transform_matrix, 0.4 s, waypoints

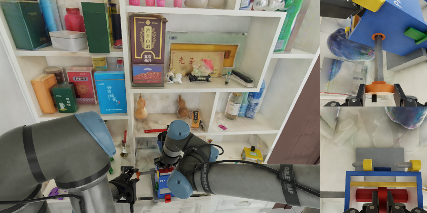R 469 9 155, 30 6 -95, 13 -99 -2, 13. L 451 152 132, 75 -50 -43, -52 -6 -85, 42. Camera -95 108 817, 86 -9 -50, -8 -100 3
right matrix: 0.947 0.126 0.297 0.469 0.113 -0.992 0.060 0.009 0.302 -0.023 -0.953 0.155; gripper: 0.013
left matrix: -0.401 -0.521 0.753 0.451 -0.863 -0.062 -0.502 0.152 0.308 -0.851 -0.425 0.132; gripper: 0.042

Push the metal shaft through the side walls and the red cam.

right matrix: 0.947 0.125 0.297 0.469 0.112 -0.992 0.059 0.009 0.302 -0.022 -0.953 0.155; gripper: 0.000
left matrix: -0.401 -0.521 0.753 0.452 -0.863 -0.062 -0.502 0.147 0.308 -0.851 -0.425 0.132; gripper: 0.002
